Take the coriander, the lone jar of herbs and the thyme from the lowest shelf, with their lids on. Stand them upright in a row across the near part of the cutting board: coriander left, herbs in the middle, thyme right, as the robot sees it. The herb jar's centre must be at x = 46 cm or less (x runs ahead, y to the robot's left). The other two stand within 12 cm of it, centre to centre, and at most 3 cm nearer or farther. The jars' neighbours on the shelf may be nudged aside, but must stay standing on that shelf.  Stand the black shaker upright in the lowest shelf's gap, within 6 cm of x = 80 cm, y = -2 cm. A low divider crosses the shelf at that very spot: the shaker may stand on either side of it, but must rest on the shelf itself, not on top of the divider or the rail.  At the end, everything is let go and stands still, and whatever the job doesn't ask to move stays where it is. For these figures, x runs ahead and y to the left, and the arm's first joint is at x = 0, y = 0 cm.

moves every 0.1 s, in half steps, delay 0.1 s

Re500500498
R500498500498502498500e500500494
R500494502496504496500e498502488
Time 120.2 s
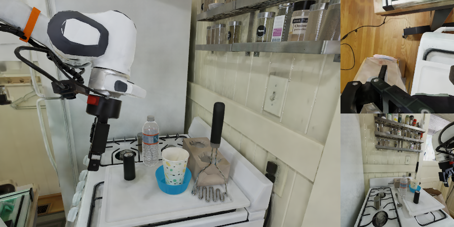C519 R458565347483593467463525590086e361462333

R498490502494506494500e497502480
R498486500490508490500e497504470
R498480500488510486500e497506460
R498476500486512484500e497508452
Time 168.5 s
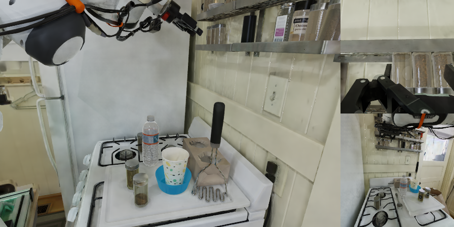C519 R532484467582554520476500597075e437482346

R529452537502490494500
R507452528502490494500
R495452522502492494500
R488452518500492492500
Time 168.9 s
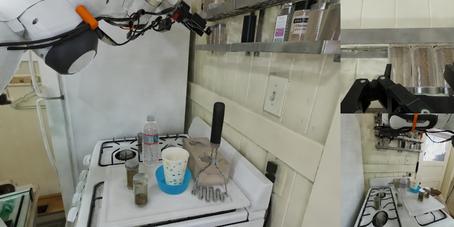C519 R540483470581554521475500597075e440486353

R486456518500492492500
R484458518500492492500
R486464514500496494500
R490472506
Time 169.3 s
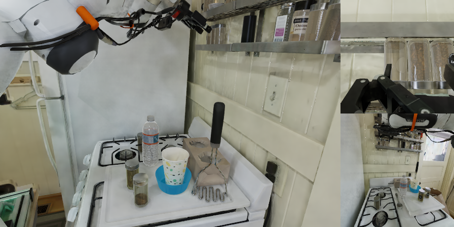C519 R539480472581553523473500596075e440486353

R494480500
R498492496
R500500494
R502506496
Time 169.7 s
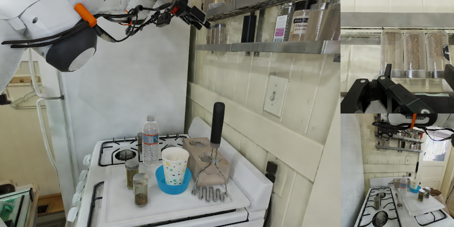C519 R538477473582551524472500596075e439485354

R502508496
R500506498
R498504498
hold
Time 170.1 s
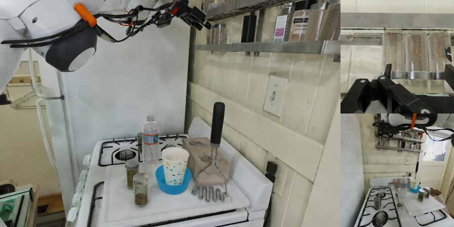C519 R539477473582551523472501596075e439485354

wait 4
R502510504500500500464
R508520508500500500464
R520536515502500500466
R531548525502500500476
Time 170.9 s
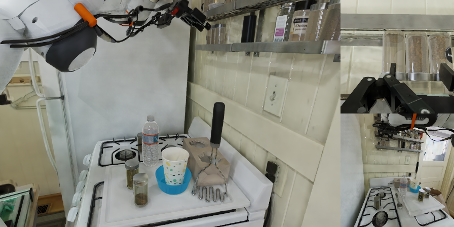C519 R539478473583552523473501596059e439486355

R535544529504498500485
R537534533504498500494
R539520529506498500500
R539510529506498500500
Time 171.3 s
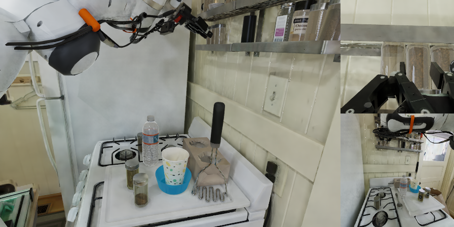C519 R542485474582552522473503596039e440487356

R539506527506498500500
R541506527
R541506525504496500509
R543508525502496500509
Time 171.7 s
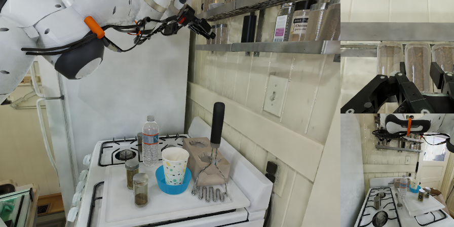C519 R546485476582552522474501597040e441490360

R541508523502496500507
R539508523
R531508521
R525508519
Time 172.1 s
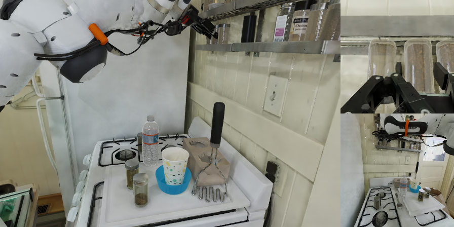C519 R549485477582552522474500596048e442492363

R520510517
R518510516
R516510516
R516510514
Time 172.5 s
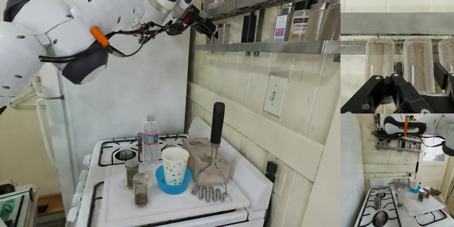C519 R550485477582552522474500596048e442493365

R514510514
R510510510
R504504506
hold
